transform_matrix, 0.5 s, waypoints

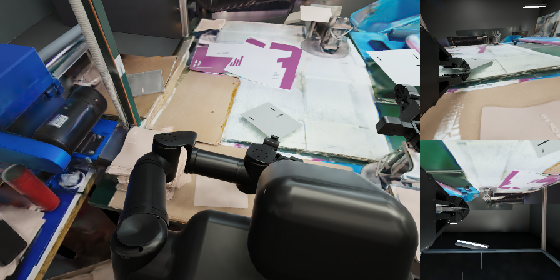R 656 -371 308, 99 13 0, 0 0 100, 2. L 577 -28 42, 83 -22 -51, -49 14 -86, 7. Camera -64 100 802, 61 13 -78, 21 -98 0
right matrix: -0.132 0.001 0.991 0.656 0.991 0.001 0.132 -0.371 -0.001 1.000 -0.002 0.308; gripper: 0.002
left matrix: -0.263 -0.491 0.831 0.577 -0.965 0.138 -0.224 -0.028 -0.005 -0.860 -0.510 0.042; gripper: 0.007

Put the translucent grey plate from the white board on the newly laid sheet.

right gripper: 0.000
left matrix: -0.262 -0.474 0.841 0.574 -0.965 0.126 -0.229 -0.029 0.002 -0.872 -0.490 0.045; gripper: 0.000
